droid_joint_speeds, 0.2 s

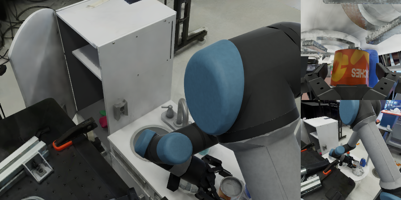R joints -187 -42 107 -105 -129 -28, 395 -71 56, -66 -56 -50, 64 -77 0, 85. Camera 118 403 914, 58 -41 -70, -58 -81 0

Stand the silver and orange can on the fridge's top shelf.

[0.00, -0.02, 0.00, 0.02, 0.00, 0.00, 0.05]
